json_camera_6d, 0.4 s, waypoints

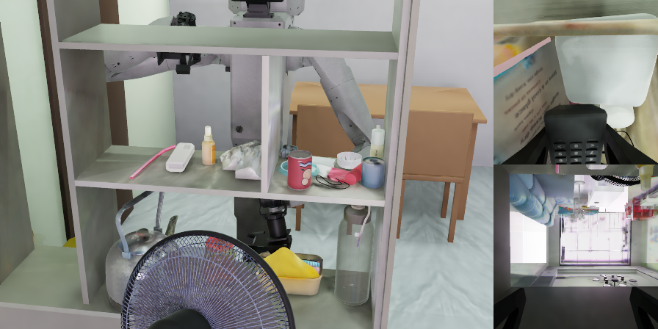R -218 -307 1844, -12 70 -70, 99 5 -12, 89. L 114 302 1898, 19 97 13, 20 -17 97, 46. Camera 1066, 0 -93 -37
{"right": {"position": [-0.218, -0.307, 1.844], "rotation": [0.048, 0.713, 0.700, 0.992, 0.049, -0.118], "gripper": 0.089}, "left": {"position": [0.114, 0.302, 1.898], "rotation": [-0.962, 0.154, 0.225, 0.198, -0.169, 0.965], "gripper": 0.046}}

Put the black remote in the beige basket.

{"right": {"position": [-0.218, -0.307, 1.844], "rotation": [0.048, 0.713, 0.700, 0.992, 0.049, -0.118], "gripper": 0.089}, "left": {"position": [0.110, 0.296, 1.901], "rotation": [-0.963, 0.143, 0.229, 0.205, -0.166, 0.965], "gripper": 0.030}}
